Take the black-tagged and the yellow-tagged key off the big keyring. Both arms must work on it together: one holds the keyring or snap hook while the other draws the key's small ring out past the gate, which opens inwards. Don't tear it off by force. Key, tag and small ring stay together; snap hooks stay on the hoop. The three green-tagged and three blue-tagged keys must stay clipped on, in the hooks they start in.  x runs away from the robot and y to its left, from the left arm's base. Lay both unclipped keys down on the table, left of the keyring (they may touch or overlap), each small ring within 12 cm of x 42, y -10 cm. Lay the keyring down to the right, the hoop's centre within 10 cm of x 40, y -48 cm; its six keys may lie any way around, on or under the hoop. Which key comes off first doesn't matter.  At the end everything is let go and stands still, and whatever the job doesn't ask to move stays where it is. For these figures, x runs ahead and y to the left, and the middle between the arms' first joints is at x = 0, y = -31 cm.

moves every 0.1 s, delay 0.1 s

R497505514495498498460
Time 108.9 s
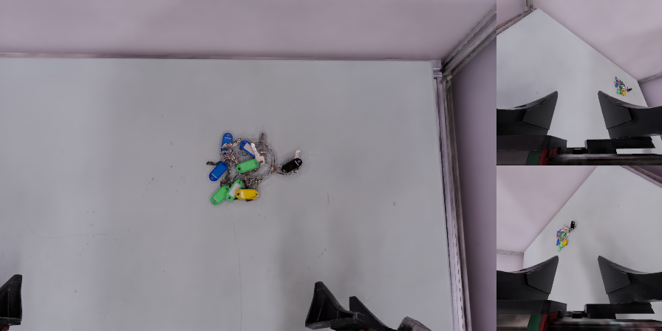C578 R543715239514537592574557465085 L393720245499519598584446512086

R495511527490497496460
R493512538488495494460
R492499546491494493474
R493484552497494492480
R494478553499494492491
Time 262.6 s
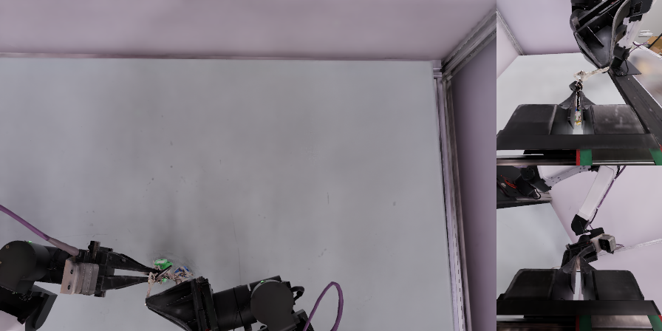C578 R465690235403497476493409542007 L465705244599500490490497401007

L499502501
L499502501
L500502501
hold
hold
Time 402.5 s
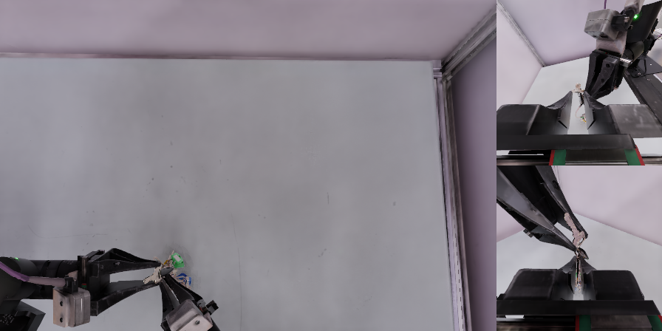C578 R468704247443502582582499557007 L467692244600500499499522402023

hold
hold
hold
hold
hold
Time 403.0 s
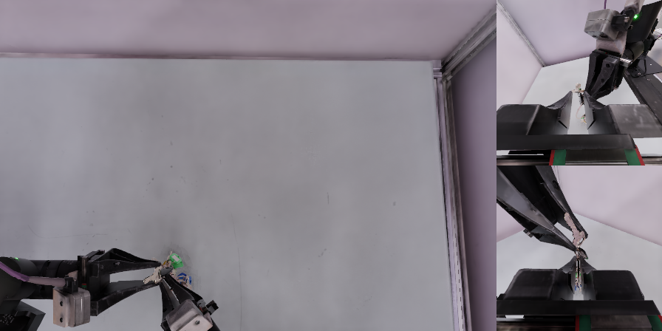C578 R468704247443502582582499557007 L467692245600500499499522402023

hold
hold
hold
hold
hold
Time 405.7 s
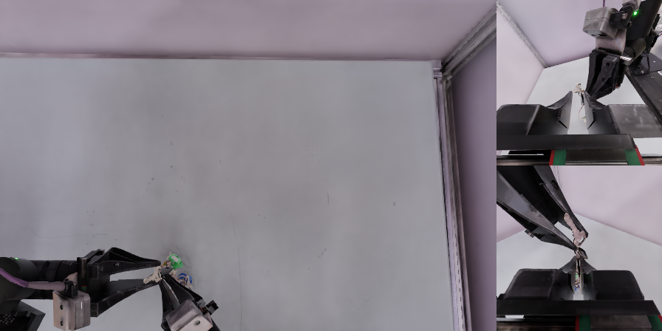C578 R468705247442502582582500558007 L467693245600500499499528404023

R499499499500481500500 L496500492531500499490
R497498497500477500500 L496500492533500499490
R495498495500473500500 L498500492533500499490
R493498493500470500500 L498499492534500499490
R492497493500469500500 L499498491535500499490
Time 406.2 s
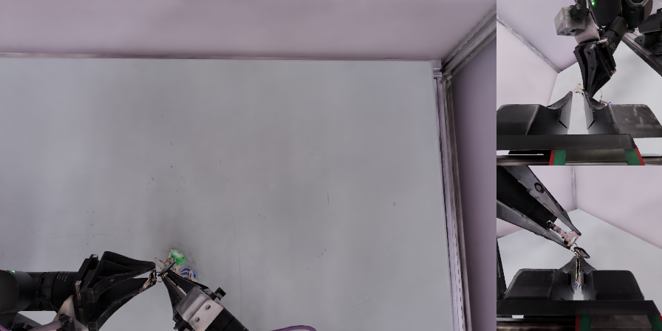C578 R469706248427503568568501574007 L465695244600500500500557418023

R493493494501468501500 L499496491536500499490
R493489495502469502500 L499493491537501498490
R493487496502470502500 L499492491537501498490
R495487496502474502500 L500494491537501498490
R496487497502476501500 L500495491537501498490
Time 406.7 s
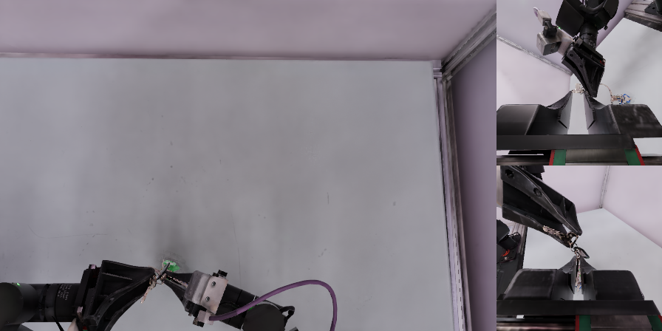C578 R467708247409504542542503591007 L465698242600501500500580439023

R497487497502481501500 L500497491537501499490
R497486498503485502500 L500498491536501499490
R498487499502490501500 L500500492535501499490
R499487501503494501500 L500502492534501499490
R499486503503497501500 L500502493534501499490
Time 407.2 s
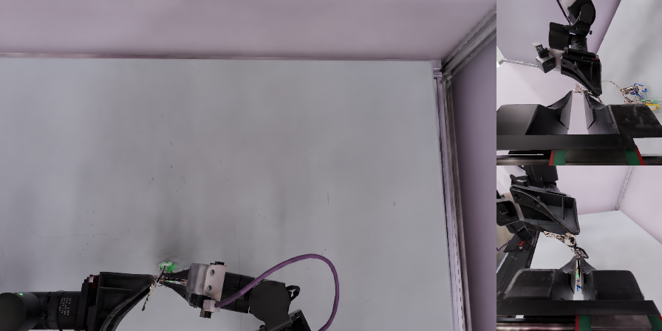C578 R466708246402503522522504597007 L465698241600500499500597478023

R499487504502498501500 L500505494534501500490
R500488506 L501507495534501500490
R500490506 L501510496534501500490
R500494504 L501512496523500501490
R500498501 L501513496513500501490
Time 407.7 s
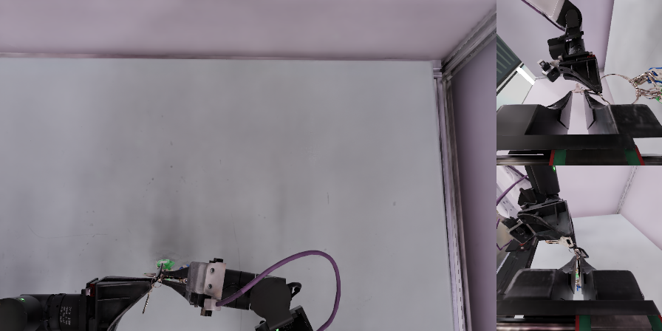C578 R466705247402502520520502598007 L465698240600499499501599517023

L501510496506501501490
L501510496
L501512496
L501513496
L501512497
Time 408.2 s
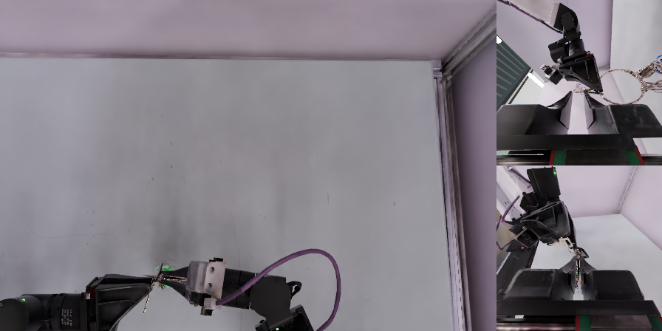C578 R466705247402502519519502598007 L464698240600498499502596527023

L501509498
L501505499
L500502499
hold
hold
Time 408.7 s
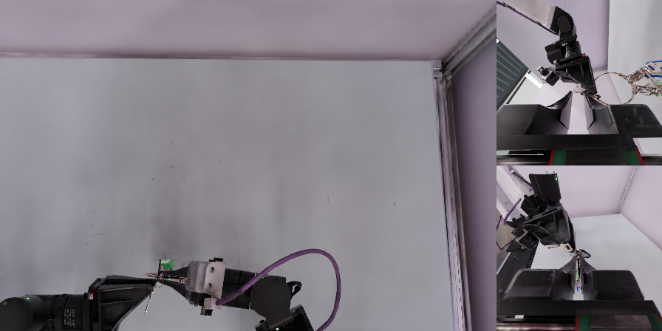C578 R466705247402502519519502598007 L465701240600500498501597526023

hold
hold
hold
hold
hold
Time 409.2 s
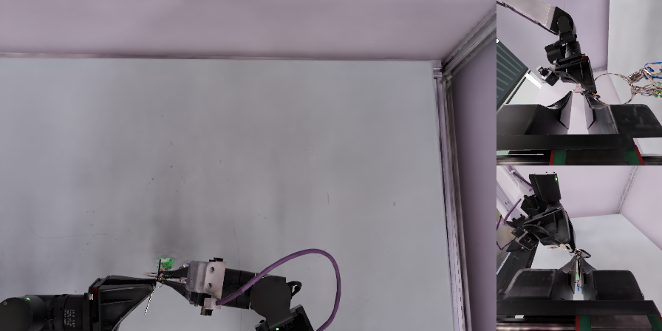C578 R466705247402502519519502598007 L465701240600500498501597526023

hold
hold
hold
hold
hold
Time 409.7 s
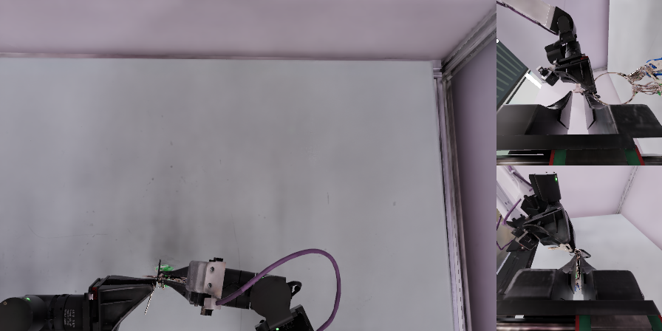C578 R466705247402502519519502598007 L465701240600500498501597526023

hold
hold
hold
hold
hold
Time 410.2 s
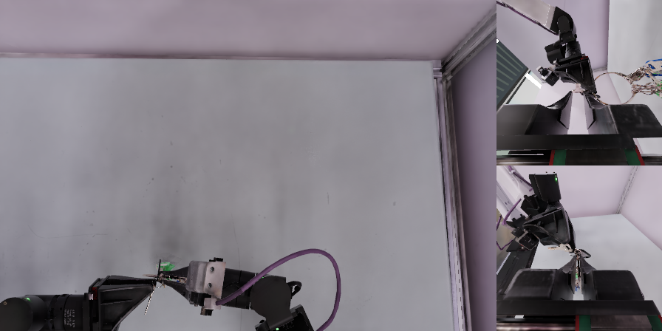C578 R466705247402502519519502598007 L465701240600500498501597526023

hold
hold
hold
hold
hold
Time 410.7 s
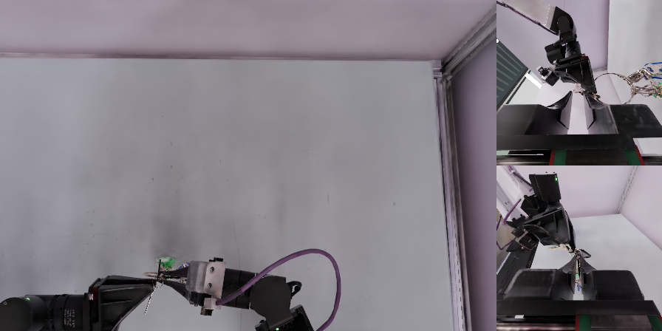C578 R466705247402502519519502598007 L465701240600500498501597526023

hold
hold
hold
hold
hold
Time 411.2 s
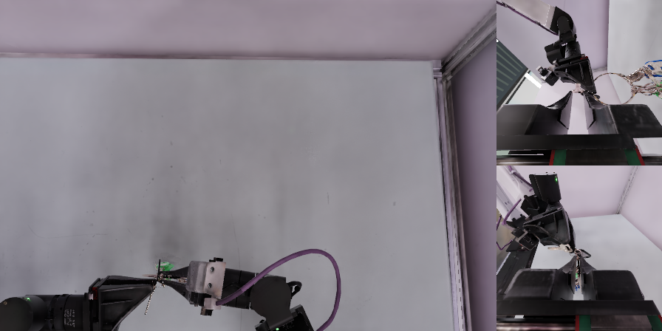C578 R466705247402502519519502598007 L465701240600500498501597526023

hold
hold
hold
hold
hold
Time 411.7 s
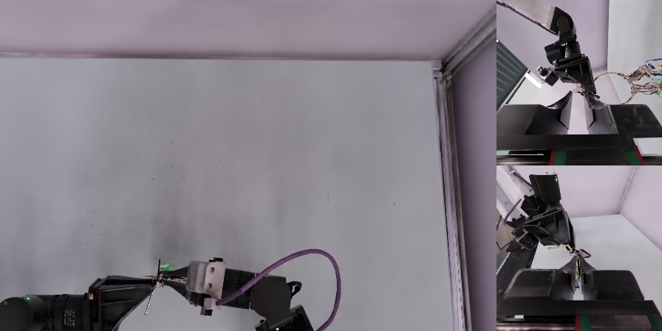C578 R466704247402502519519502598007 L465701240600500498501597526023

hold
hold
hold
hold
hold
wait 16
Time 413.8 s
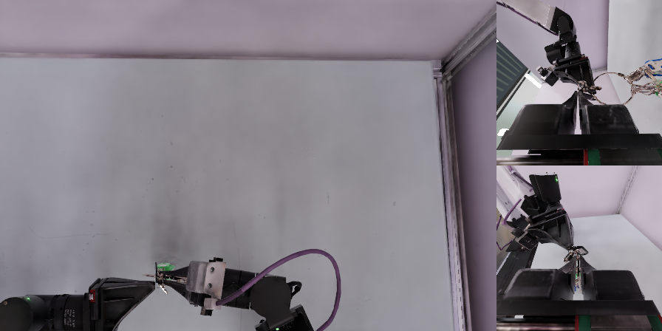C578 R466704247402502519519502598007 L465701240600500498501597526002

hold
hold
L499500498
L498500495
L498499494
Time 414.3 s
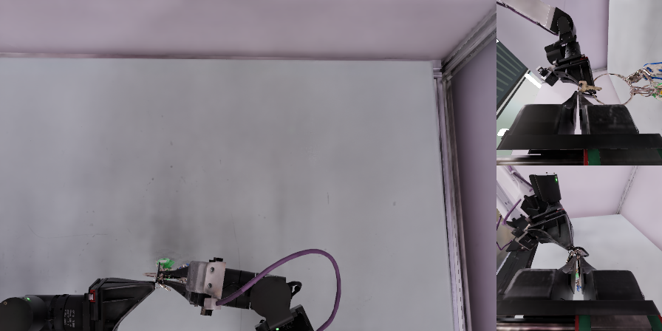C578 R466704247402502519519502598007 L465701240600500498501597526002

L498500493
L498501492
R500500503 L499501493
R501500504 L499501495
R502500505500503500500 L500501496
